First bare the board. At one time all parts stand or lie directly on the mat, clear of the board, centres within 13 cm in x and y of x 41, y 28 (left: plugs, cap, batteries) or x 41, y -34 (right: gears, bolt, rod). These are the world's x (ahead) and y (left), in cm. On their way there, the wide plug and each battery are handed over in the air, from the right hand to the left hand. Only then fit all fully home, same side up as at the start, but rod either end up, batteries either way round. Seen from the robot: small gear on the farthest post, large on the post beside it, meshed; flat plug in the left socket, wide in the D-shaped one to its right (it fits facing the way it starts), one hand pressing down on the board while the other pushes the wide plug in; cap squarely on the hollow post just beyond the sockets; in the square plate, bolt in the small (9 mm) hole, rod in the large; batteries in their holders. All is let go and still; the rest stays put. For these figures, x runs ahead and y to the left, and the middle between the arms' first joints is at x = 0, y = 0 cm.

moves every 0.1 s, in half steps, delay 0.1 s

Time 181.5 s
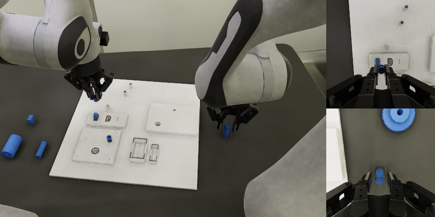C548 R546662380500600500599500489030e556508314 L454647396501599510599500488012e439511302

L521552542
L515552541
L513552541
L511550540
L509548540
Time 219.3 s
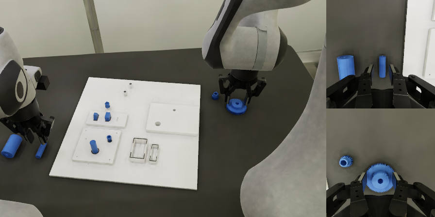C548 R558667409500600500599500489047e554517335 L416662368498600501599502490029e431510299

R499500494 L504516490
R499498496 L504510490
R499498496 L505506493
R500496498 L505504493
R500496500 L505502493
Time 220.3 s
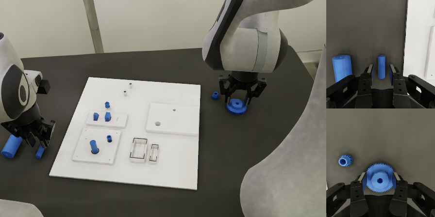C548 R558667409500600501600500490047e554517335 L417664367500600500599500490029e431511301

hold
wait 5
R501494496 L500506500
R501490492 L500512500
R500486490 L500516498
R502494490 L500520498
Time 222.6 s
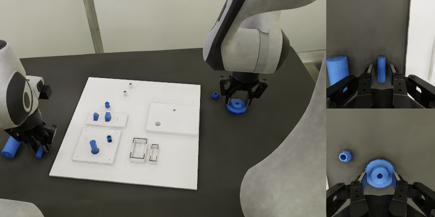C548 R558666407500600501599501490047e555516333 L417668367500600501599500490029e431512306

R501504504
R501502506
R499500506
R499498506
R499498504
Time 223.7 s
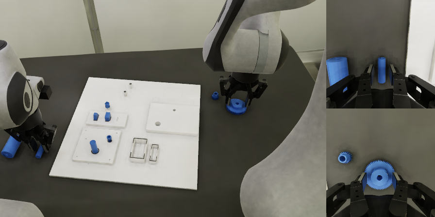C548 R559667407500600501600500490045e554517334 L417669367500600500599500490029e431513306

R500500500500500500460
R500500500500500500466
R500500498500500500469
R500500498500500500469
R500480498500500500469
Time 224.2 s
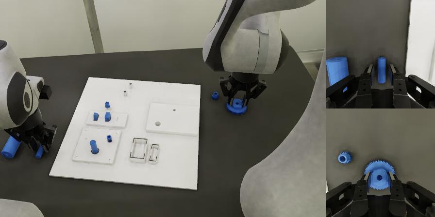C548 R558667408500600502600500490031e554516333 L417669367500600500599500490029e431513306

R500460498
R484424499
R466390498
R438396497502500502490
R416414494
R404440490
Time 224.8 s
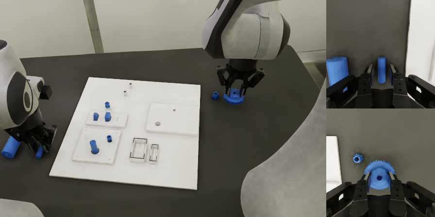C548 R554656410499600503600501491031e555513327 L417669367500600500599500490029e431513306

R428466484
R427480486498502500490
R427484490
R416484494500504500490
R430484496
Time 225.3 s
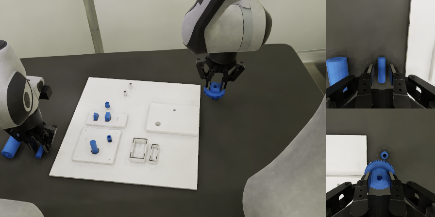C548 R538651410497600504600503492031e553511322 L417669367500600500599500490029e431513306

R425486497
R423486499500504498490
R415488502
R431492500500502498490
R429494502
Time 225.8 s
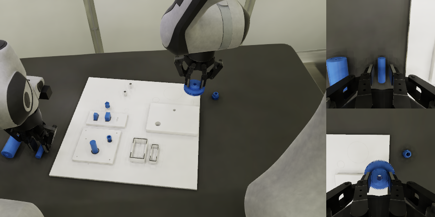C548 R523649410496600506600505492031e549512322 L417669367500600500599500490029e431513306

R424494503500504498490
R416494506
R430494504
R426494506500502498490
R424494505
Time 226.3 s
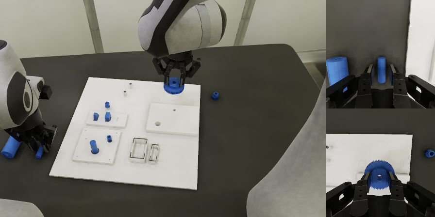C548 R508648411495600507600506492031e545513323 L417669367500600500599500490029e431513306

R415492508
R430494504500502498490
R426494506
R424494505
R415492508500504498490
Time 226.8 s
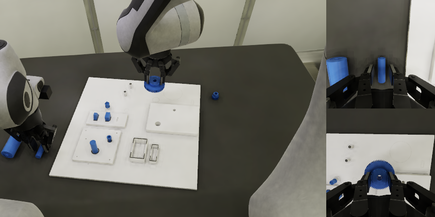C548 R493647412493599508599507493031e541515325 L417668367500600500599500490029e431513306

R430494506
R427502510
R425510512501504496490
R433510513
R447522515
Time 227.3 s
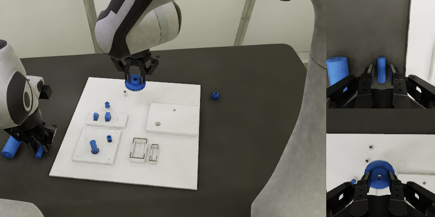C548 R479647413492599510599509493031e536517328 L417668367500600500599500490029e431513306

R463532516
R479536519
R487538518
R489536518
R489532518
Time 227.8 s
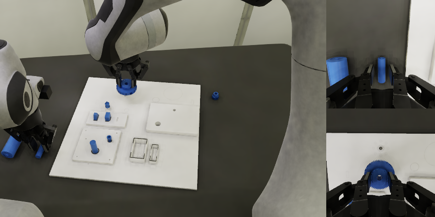C548 R473654415493599508599507492031e531522333 L417668367500600500599500490029e431513306

R491520517
R491516517
R491512515
R494510513
R494508511
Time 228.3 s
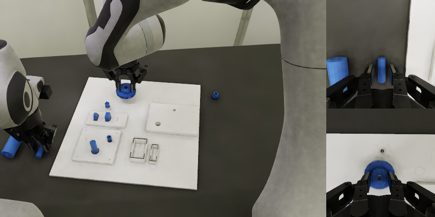C548 R472659416494599508599507492031e529525337 L417668367500600500599500490029e431513306

R496504510
R497502508
R497502508
R497502508
R497502508
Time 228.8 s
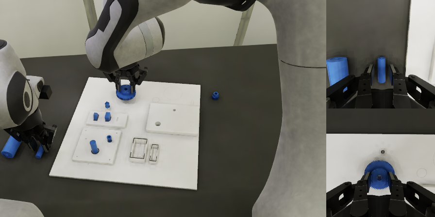C548 R472661417494599508599507492031e528526338 L417668367500600500599500490029e431513306

R497502508
R497504508
R497504508
R497504508
R497504508
R497504508
R497504506
R499504504
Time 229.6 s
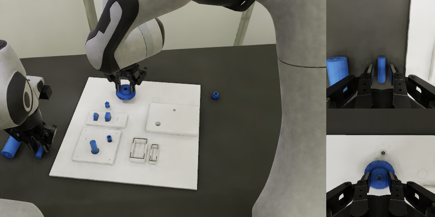C548 R472661417494599509599507492031e528527338 L417668367500600500599500490029e431513306

R500504502
R500504500
R500504500
R500504502
R497504504
R497504508
R495502507
R495506507
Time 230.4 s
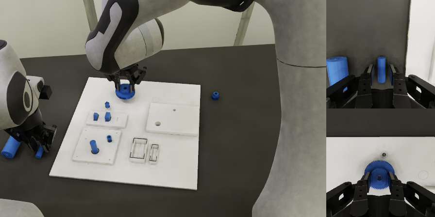C548 R471661418494599510599507491031e527527339 L417668367500600500599500490029e431513306

R495506507
R497504506
R497500504
R497494504
R497492504
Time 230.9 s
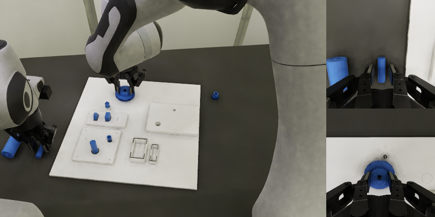C548 R471664419494599509599506491031e526529340 L417668367500600500599500490029e431513306

R499492504
R499494504
R500500500
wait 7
R500500500500500500514 L500500500498500500472
R500500500500500500512 L500500500498500500472
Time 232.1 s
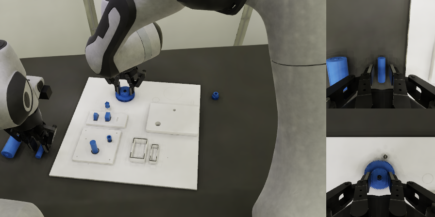C548 R471665419495599509599506491031e526529341 L417668367500600500599500490027e431513306

R500500500500500500512 L500500500498500500476
R500498500500500500505 L500500500500500500485
R500474500 L500500500500500500487
R500454500 L500500500500500500487
R531448497 L500484500500500500487
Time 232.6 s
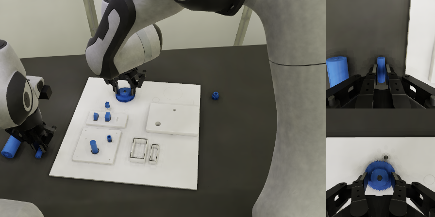C548 R470665419494599509599507491043e526530341 L417668367500600500599500490014e431512305

R562444492496500497500 L500470500
R573450488494500497500 L500464500
R592460481492498497500 L498446500
R603468477490498496500 L498430498
R610472472490496496500 L499420496
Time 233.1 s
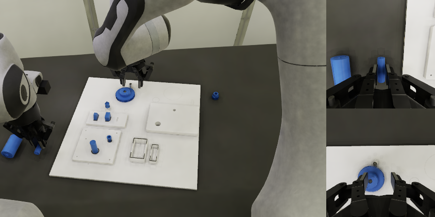C548 R478660422495599511599506489043e530526339 L417664367501600500599499489014e431510300

R613474470490496498500 L515414494
R613474470490496498500 L530416491
R609472470490498500500 L543420487500498502490
R607472469490498500495 L567442485
R603472469490498500495 L584464484497498504490
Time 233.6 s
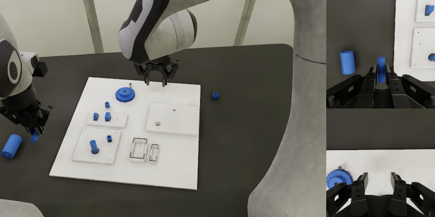C548 R497659423498600508599503489042e537523338 L420649367502600499599498489014e433507285

R603474467490498500500 L596482482497498506490
R574476468492498501500 L574494484
R572476468491496503500 L573500486497498504490
R574476468491496503500 L575500486
R587476468489496502500 L588500487496496501490
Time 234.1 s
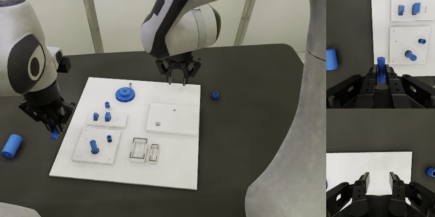C548 R513658422499600506599501489037e542520336 L435645365500600497599499488014e435506278

R572478470491498503500 L573500490
R574478470491498503500 L577500491
R576478470491498503500 L581500491498496502490
R584478470491498503500 L593498491
R568478471491498503500 L576498495
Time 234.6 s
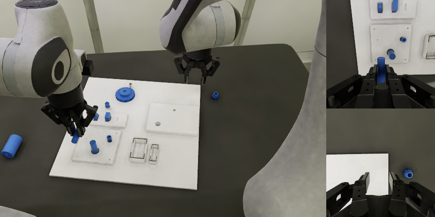C548 R527658422501600504599500488037e547518335 L449646362500600495599500488014e437506277

R562488470491498503500 L582498496496496499490
R556496469491496503500 L584498496496496499490
R558506469491496503500 L596498498494496501490
R545504471493496505500 L579500501496496501490
R531510475493498505500 L585504500496496501490
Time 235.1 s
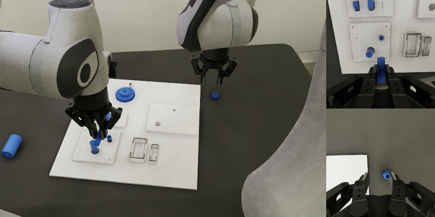C548 R540658421502600502599498488037e550518335 L463644360499600494599500487014e440506277

R516518478495498505500 L589508501494494499490
R507526481495498505500 L600510499494494499490
R503524484497498506500 L583512500494496499490
R502516486 L587514501494496501490
R502508488 L591518501494496501490
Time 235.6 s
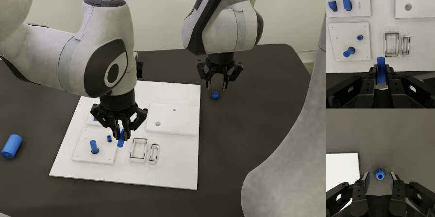C548 R543662420502600501599498488037e551519337 L477644358499600493599500487014e442506279

R500500490 L593520502494494501490
R500498490 L584536506494496499490
R500496490 L569550512494496499490
R500496490 L548558516494496499490
R500496490 L533560522
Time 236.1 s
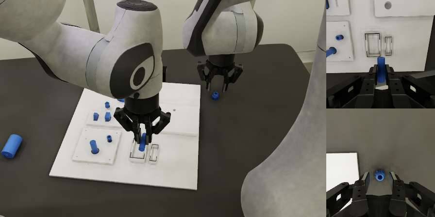C548 R543663420501600500599499489037e551519337 L490646357499599490599500488014e445507286

R497494491 L526558525
R497494493 L522556526
R497492495 L520554528
R498494498 L520554528
R500496498 L518554527
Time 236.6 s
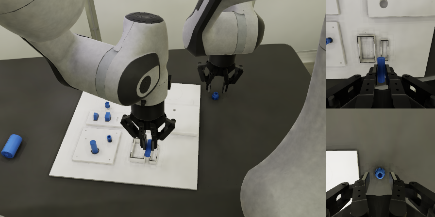C548 R543663419500600500599500489037e551519337 L492654358499599488599499488014e448510295

L516552527
L514544525
L514540525
L514536523
L513532520
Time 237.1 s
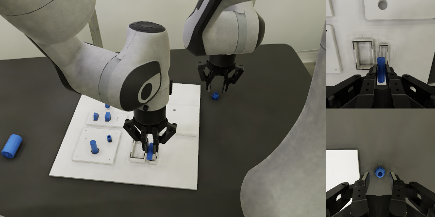C548 R543662418499600500599501489037e551518336 L493659359499599487599499488014e449512301

L513528518
L511528516
L511526516
L511528516
L511528516
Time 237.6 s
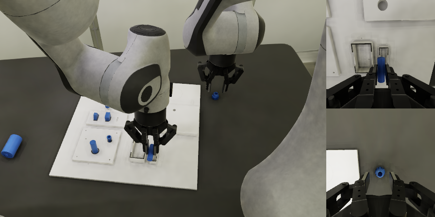C548 R543662418499600500599501489037e551518336 L493661360499599487599499488014e449513304

L511528516
L513526516
L514522515
L514520515
L512518514
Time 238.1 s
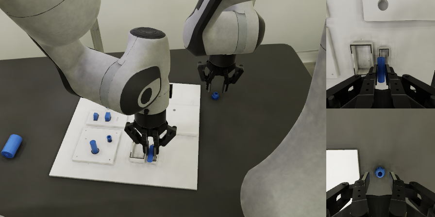C548 R543662418499600500599501489037e551518336 L493663360499599487599499488014e450513305

L512518514
L510516512
L507512507
L503508505
L502504502
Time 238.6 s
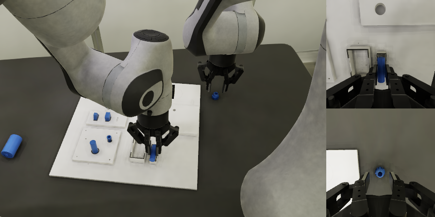C548 R543662418499600500599501489037e551518336 L495664361499599489599500489014e451514307

L500504500
L500504500
L500504500
L500504502
L501504504496500501490
L501502508
L501502508
L501500506
L501500506
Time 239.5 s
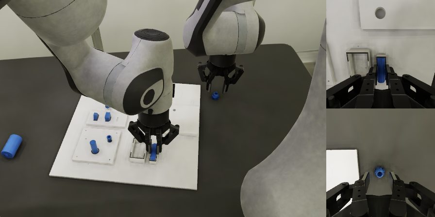C548 R543662418499600500599501489037e551518336 L495665363499599489599500490014e451515308

L501500506
L501500506
L501500506
L501498506
L501498506
L501496506
L500500500500500500490
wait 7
R500508500 L500504500502500500490
R502518500 L500506500506500499490
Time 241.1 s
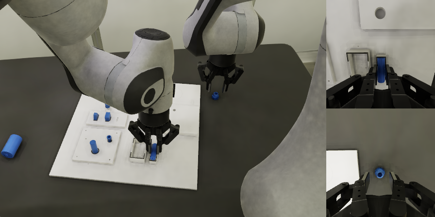C548 R543662419499600500599501489037e551519337 L495665363499599488599500490014e451515308

R502526500 L500510500508500499490
R500530502 L500512500511500498490
R500524502 L500512500509500497514
R499514504 L500512500507500497513
R497506504 L500512500505500497512
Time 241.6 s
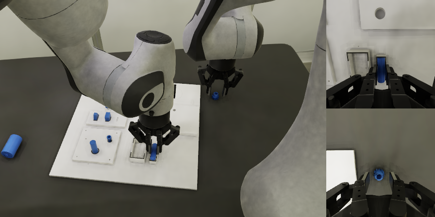C548 R543666418500600500599500489037e551520339 L495665363498600492599501489019e451515308

R497500504 L500508498
L499482496
L499462496
L495432495
L491404494
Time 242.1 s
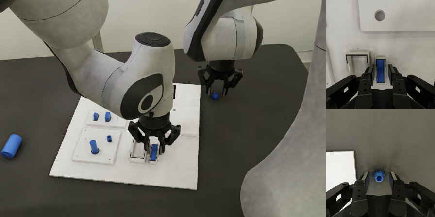C548 R543667419500600500599500489037e551521340 L495666364499600493599500490026e451515307

L488394490
L460400487
L431412486
L408428482
L392448482498502500505
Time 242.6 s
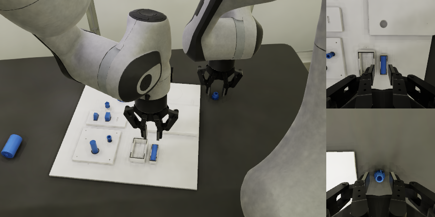C548 R543667419500600500599500489037e551521340 L492653366499600495600500490026e448510298

L386462479500502500505
L386474477
L413478475
L416480480
L416480482
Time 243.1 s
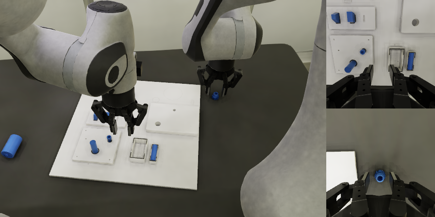C548 R543667419500600500599500489037e551521340 L474650367498600495600502491031e443508290

L405480484
L420482484
L417482486503504496505
L415482486503504496505
L405482486505504497500
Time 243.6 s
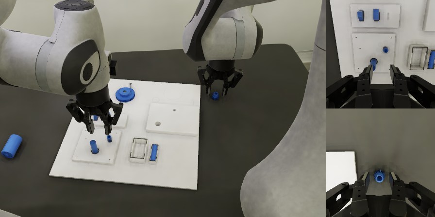C548 R543667419500600500599500489037e551521340 L459649367498600495600501491035e440507287

L421482487
L417482486
L415484488504504499500
L407484488504506499500
L423484487504504499500
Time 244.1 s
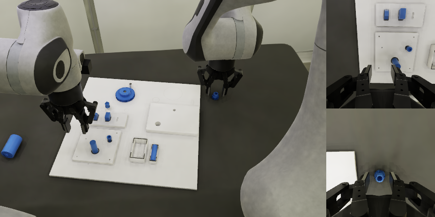C548 R543667419500600500599500489037e551521340 L444649368499600496600500492036e437507286

L421486487504504499505
L419486488504506501505
L409486488504506501500
L425486487
L423486489
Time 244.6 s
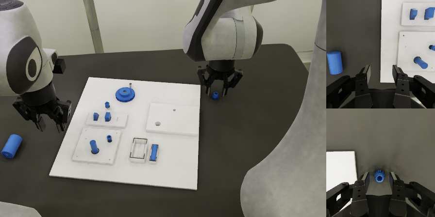C548 R543667419500600500599500489037e551521340 L428649368499600497600501492041e434507285

L420486491502506498500
L412486495502506498500
L425486497
L423494499502504498505
L421500501502504498505
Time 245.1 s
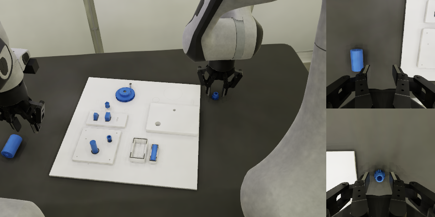C548 R543667419500600500599500489037e551521340 L413648367499600499600501492042e431507285

L416506502
L435506503
L451520502
L469530503
L479536503
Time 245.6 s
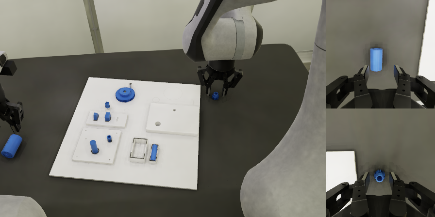C548 R543667419500600500599500489037e551521340 L400650368499600500600501492046e429508289

L483536503
L487528504
L491522503
L495516503
L498514502
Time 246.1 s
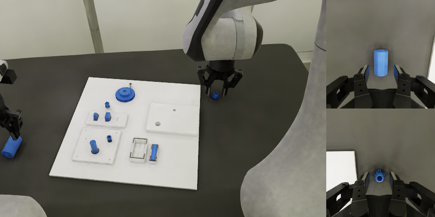C548 R543667419500600500599500489037e551521340 L397657368498600499600502491046e427509296

L500512502
L500512502
L502512502
L502506502
L502502502
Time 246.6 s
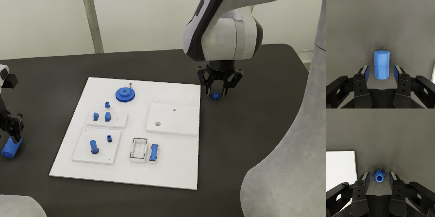C548 R543667419500600500599500489037e551521340 L397660367498600499600502491046e427511300

L503496505
L503494505
L503492505
L506494503
L506494501
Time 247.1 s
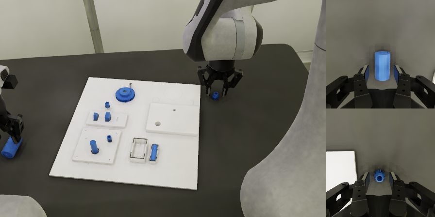C548 R543667419500600500599500489037e551521340 L396661368499600499600501491046e427511301

L504494499
L502494498
L502494498
L502494498
L503494496
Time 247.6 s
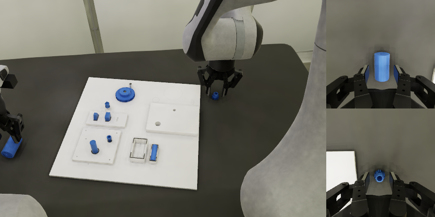C548 R543667419500600500599500489037e551521340 L397661368500600500599500490046e426511301

L503496496
L503496496
L503496496
L503498496
hold
hold
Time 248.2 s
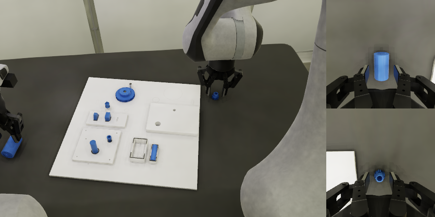C548 R543667419500600500599500489037e551521340 L397660368500600499599500490046e427511300

hold
hold
R500500500500500500463 L501512496
R500500500500500500463 L501522496
R500500500500500500466 L501530496
R500500500500500500476 L498538500
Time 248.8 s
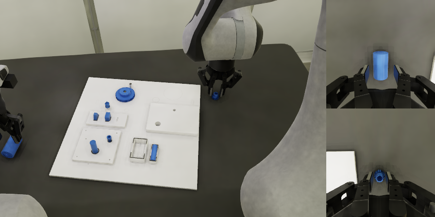C548 R543667419500600500599500489020e551521340 L397660367501600499600499490046e427511300

R500500500500500500485 L495544503
R500500498500500500486 L493546507
R500482498500500500486 L493540507
R500462500500500500486 L490530509
R490436500 L490522510
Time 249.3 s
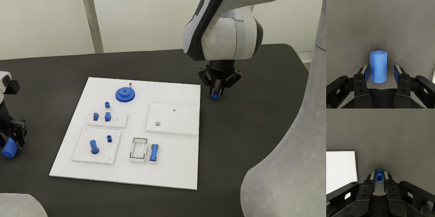C548 R543666419499600500599501489014e551520339 L398665366502600498600498490046e426512304

R480414497 L490516512
R475414494 L490512512
R450428494498500498490 L490512512
R430448494500500498490 L492512511
R414466495 L495510507
